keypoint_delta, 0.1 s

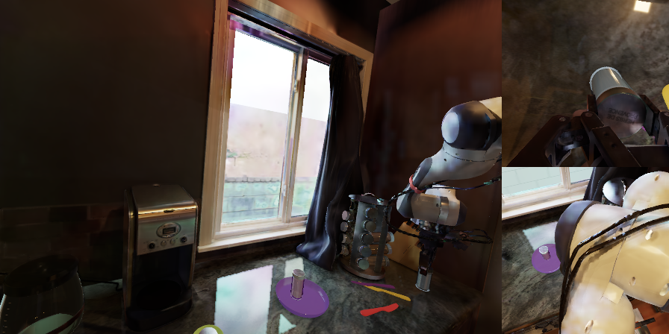R 735 430 752, 1 100 1, -80 1 -60, 45. Camera 528, 1 10 100, 100 -8 0

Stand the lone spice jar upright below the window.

R497478497467501473531499521
